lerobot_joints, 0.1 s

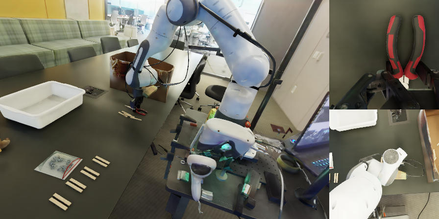R joints -8 50 -7 -114 15 164 -27, 545 -167 13, 0 1 -100, 0 100 1, 45. Camera 89 662 599, 25 -82 -51, -91 -38 16
{"j1.pos": -8.5, "j2.pos": 49.8, "j3.pos": -7.1, "j4.pos": -113.6, "j5.pos": 15.1, "j6.pos": 163.9, "j7.pos": -27.2, "grip.pos": 53}

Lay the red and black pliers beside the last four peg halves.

{"j1.pos": -8.5, "j2.pos": 49.8, "j3.pos": -7.1, "j4.pos": -113.6, "j5.pos": 15.1, "j6.pos": 164.0, "j7.pos": -27.2, "grip.pos": 13}
